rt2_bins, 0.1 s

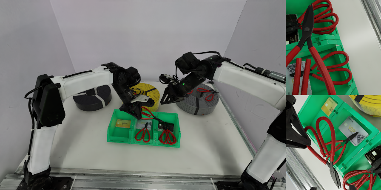R 279 -87 240, 5 60 -80, 56 -68 -47, 30. L 253 30 168, -28 -48 -83, -93 36 10, 9. Camera -170 7 662, 76 1 -65, 2 -100 1

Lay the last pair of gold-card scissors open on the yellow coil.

0 128 128 128 128 128 128 172 128 128 128 128 128 129 255
